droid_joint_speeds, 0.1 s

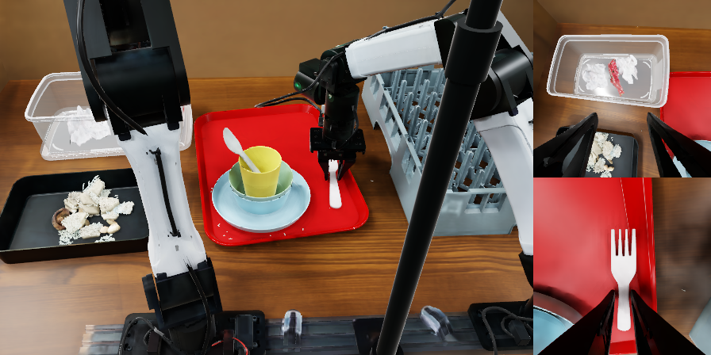R joints 35 131 100 -60 0 41, 350 2 18, -2 0 -100, -10 -100 1, 23. L joints 19 100 86 -42 -1 11, 432 389 198, 54 18 -82, 16 -98 -10, 65. Camera -335 164 626, 75 -3 -67, -4 -100 0

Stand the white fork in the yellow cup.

[0.00, 0.03, 0.05, -0.02, -0.01, 0.00, 0.77, 0.00, 0.00, 0.00, 0.00, 0.00, 0.00, 0.31]
